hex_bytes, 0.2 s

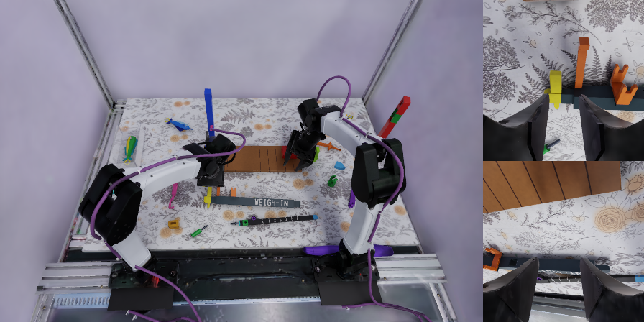R 198 804 547, -21 97 12, 92 24 -31, 45. L -81 814 474, -2 89 46, 100 3 -2, 32. Camera 899, 2 82 57, 100 -2 0

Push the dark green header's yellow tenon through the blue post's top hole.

7617A081B81E83863F7B98048037FD8008008009F6
